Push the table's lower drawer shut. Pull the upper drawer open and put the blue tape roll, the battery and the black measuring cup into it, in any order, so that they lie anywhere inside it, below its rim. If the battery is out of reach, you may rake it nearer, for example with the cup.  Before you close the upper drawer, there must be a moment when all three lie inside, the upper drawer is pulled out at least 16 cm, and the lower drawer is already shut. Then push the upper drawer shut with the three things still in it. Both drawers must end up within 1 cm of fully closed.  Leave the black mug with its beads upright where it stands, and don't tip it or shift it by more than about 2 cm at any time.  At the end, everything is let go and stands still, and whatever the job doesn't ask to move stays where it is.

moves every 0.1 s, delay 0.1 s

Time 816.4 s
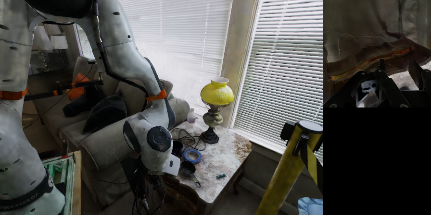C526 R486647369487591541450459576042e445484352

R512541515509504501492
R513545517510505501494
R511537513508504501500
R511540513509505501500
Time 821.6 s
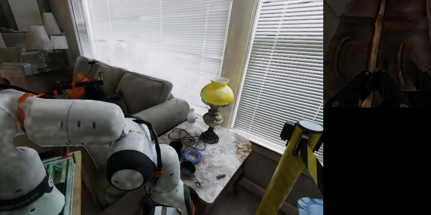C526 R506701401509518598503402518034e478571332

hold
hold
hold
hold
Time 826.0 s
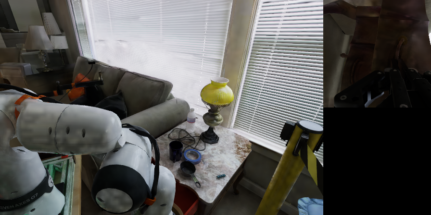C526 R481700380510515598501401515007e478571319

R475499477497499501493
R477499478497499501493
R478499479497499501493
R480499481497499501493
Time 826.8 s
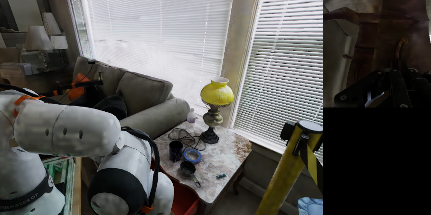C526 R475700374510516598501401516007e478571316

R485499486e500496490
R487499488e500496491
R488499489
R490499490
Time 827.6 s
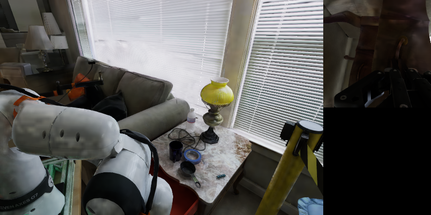C526 R471700370510516598501401516007e478571314

R498499499
hold
R501499501
R502499502
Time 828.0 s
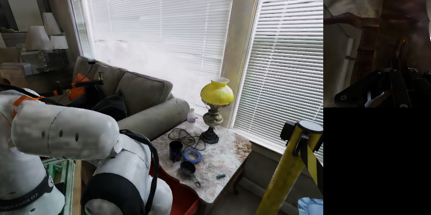C526 R470700370510517598502401517007e478570313

R502499502
R502499502
R502499502
R502499502
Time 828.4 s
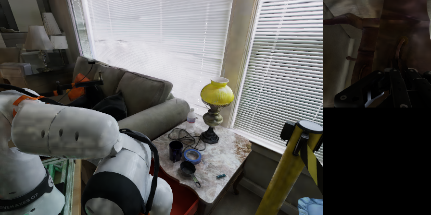C526 R470700370509518598502402517007e478570313

R502499502
R502499502500500500527
R502499502500500500527
R502499502500500500527
R502499502500500501517
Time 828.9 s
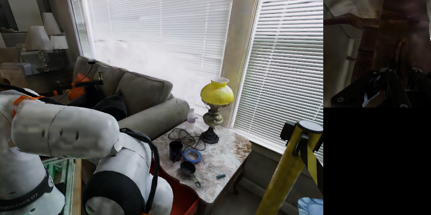C526 R470700370509518598502402518026e478570314

R502500501500501501508
R502500501
R502500500
R502501500
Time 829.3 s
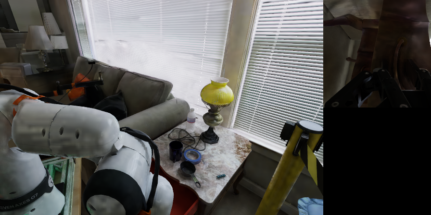C526 R470700370508518598502402518035e478569314

R502501500
R503501500
R503501500
R503501500
R497501488500493499500
R491502476500486499500
R491485471494483497500
R492468471488484496500
R496446482484487495500e514414522
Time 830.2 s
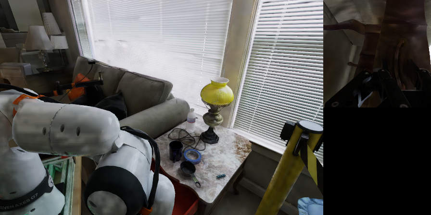C526 R470698364500522598499402522035e479563316

R496430492482488494500e509393528
R499420502481488492500
R501417506480488491500
R511425514478488491500
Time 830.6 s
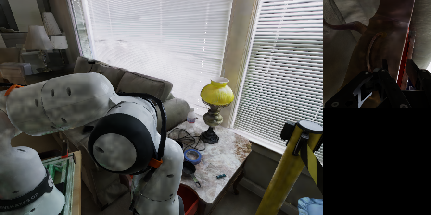C526 R473680364492538592491408537035e480538324

R521435520476488490500
R527452524478489491500
R530465525480490492500
R531477523482492493500
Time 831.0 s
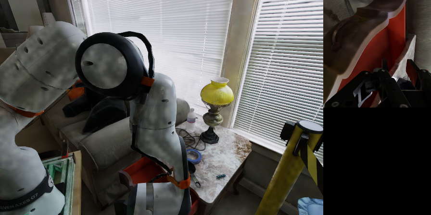C526 R482664372486557581478419554035e473512338

R533485521483493493500
R535489520484494493500
R537490521485494493500
R541490523485493493504
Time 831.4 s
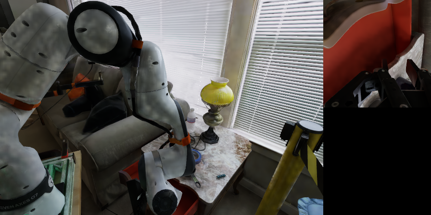C526 R490659380485570570469430564035e464502348

R543490524484492493500
R543491524484491493500
R544491525484491493500
R544491525484491493500
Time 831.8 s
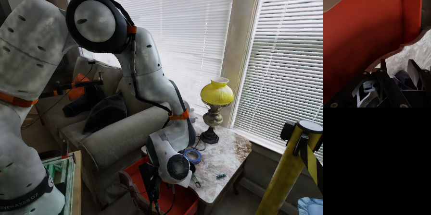C526 R501655388486581558461442571039e458498355

R545492523484491493500
R546494523484491493500
R547496522484491493500
R548499523483491493500
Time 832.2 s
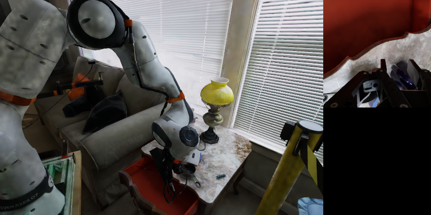C526 R511651397487589545452455575039e454498362

R538504514487493495500
R539511514487494495500e504524522
R541515514486493495500
R548516517485492494500
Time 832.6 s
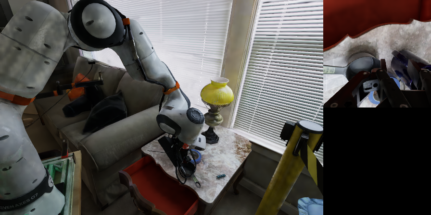C526 R520649404489593534446466577039e452501368

R540515514488494495500
R540519518488494495500
R541522519488493495500
R546524521487492495500
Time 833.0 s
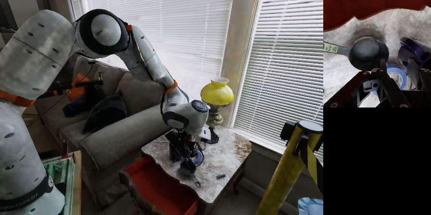C526 R529650410493597524442476578039e452507374

R536521516489493497500
R536524516489493498500
R538527517489493498500
R541528519488493497500
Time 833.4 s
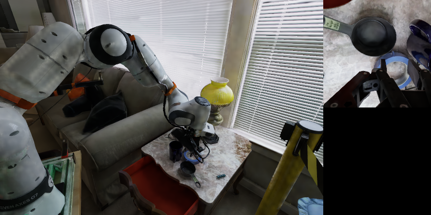C526 R538653417495599516438485577039e453516379

R535525515490493498500
R531525514490493498500
R527523511491494498500
R525521510491494498500
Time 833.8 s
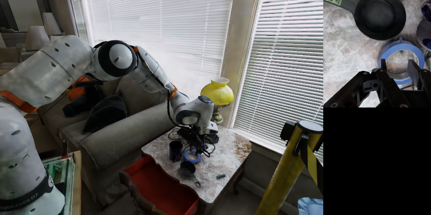C526 R546658422498599510436491576039e455527382

R522519508492494499500
R519518506492494499500
R516516504493495499500
R514515503493495499500
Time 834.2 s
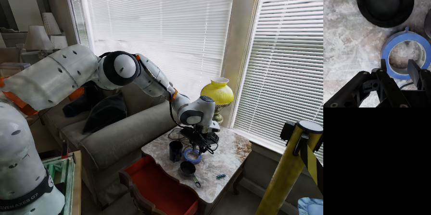C526 R551660426499600506434495575039e457534383

R513514502493495500500
R512514502493495500500
R512514501494496500500
R509513499495496500500
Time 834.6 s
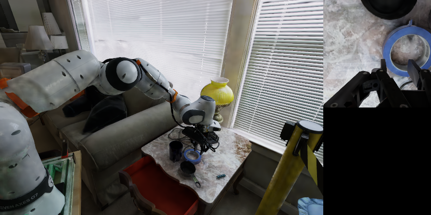C526 R553661428500600504433497575039e457539383

R507512497495496500500
R505511495495496501500
R503509495495496501500
R503509495496496501500
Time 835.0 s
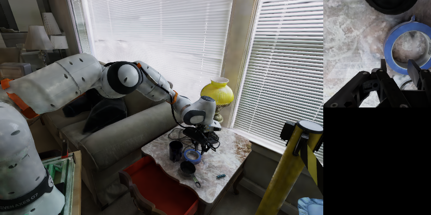C526 R554662428500600503433498574039e458542383

R502508494496497501500
R503507496497497500500
R503505498
R502502501
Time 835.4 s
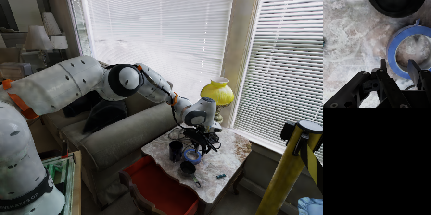C526 R555665427500600500431500573039e459544382

R501499502
R500498502
R500498500
hold
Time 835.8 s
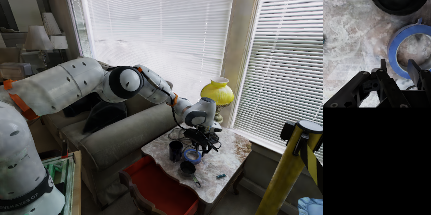C526 R555665427500600500431500572039e459545382

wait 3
R498499500
R498499500
R498499500
R498499500
R498499500
R498499500
R498499500
R498499500
R498499500
R498510500
R497519500
R498522500
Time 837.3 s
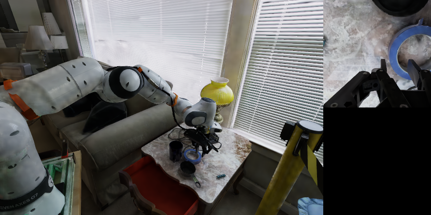C526 R554666426499600499431500572039e459545382

R500526501
R503526501
R506525503
R509520506502500497500
